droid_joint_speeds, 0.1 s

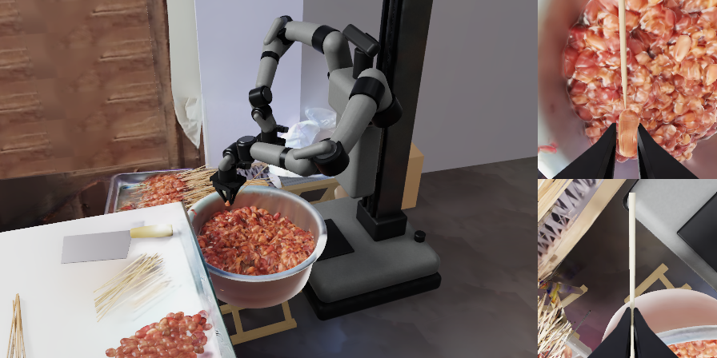R joints -71 69 -91 -129 -85 -58 -28, 230 -171 459, 0 0 -100, -66 75 0, 2. L joints -58 30 -69 -100 -27 11 -79, 430 6 459, 0 0 -100, -64 77 1, 16. Camera 825 1505 1601, -28 -78 -56, -94 33 0

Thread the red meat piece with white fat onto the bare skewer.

[0.00, 0.00, 0.00, 0.00, 0.00, 0.00, 0.00, 1.00, 0.00, -0.03, -0.03, -0.04, -0.01, 0.08, 0.00, 0.85]
